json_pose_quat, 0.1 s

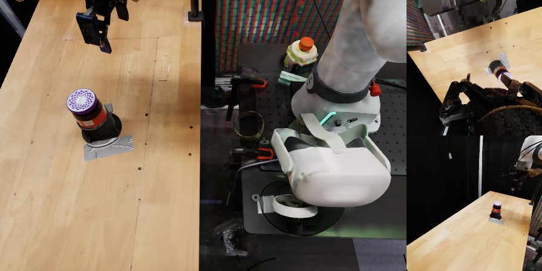R 486 -15 238, 6 -6 -100, 19 98 -5, 88. Camera 274 405 621, 3 -46 -89, -100 -7 0
{"arm": {"position": [0.486, -0.015, 0.238], "rotation": [0.033, 0.095, 0.994, -0.028], "gripper": 0.088}}

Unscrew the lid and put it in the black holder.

{"arm": {"position": [0.520, 0.018, 0.219], "rotation": [0.023, 0.104, 0.994, -0.018]}}
